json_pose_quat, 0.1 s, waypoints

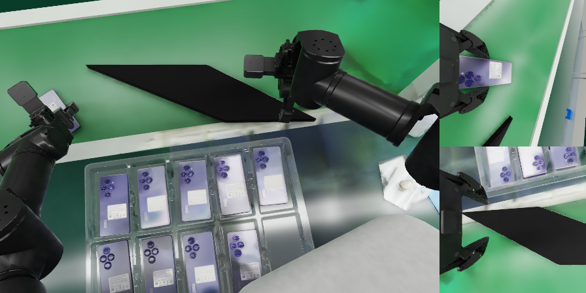R 542 -163 42, 1 4 -100, 98 -20 0, 92. L 635 508 -6, 58 34 -74, 50 -86 0, 79. Camera 169 72 878, 31 -5 -95, -15 -99 0
{"right": {"position": [0.542, -0.163, 0.042], "rotation": [0.011, -0.773, -0.634, -0.015], "gripper": 0.092}, "left": {"position": [0.635, 0.508, -0.006], "rotation": [0.093, -0.902, -0.244, -0.345], "gripper": 0.079}}

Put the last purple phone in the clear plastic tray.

{"right": {"position": [0.537, -0.176, 0.053], "rotation": [0.011, -0.773, -0.635, -0.014]}, "left": {"position": [0.635, 0.508, -0.005], "rotation": [0.096, -0.902, -0.240, -0.346], "gripper": 0.038}}
